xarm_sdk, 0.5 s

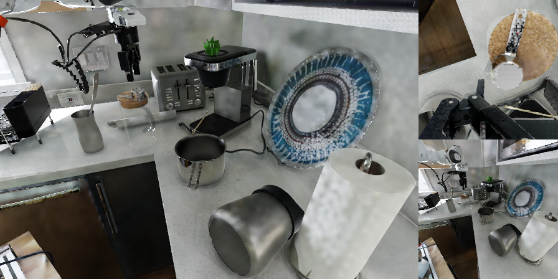R 604 193 291, 1 2 -100, 79 62 2, 72. Camera 140 -559 536, 64 56 -52, 65 -76 -2
arm.set_servo_cartesian([604.3, 192.5, 290.9, 179.1, -0.5, 128.0])
arm.set_gripper_position(697)

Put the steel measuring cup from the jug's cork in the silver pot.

arm.set_servo_cartesian([606.8, 189.6, 289.3, 180.1, -0.2, 127.6])
arm.set_gripper_position(690)
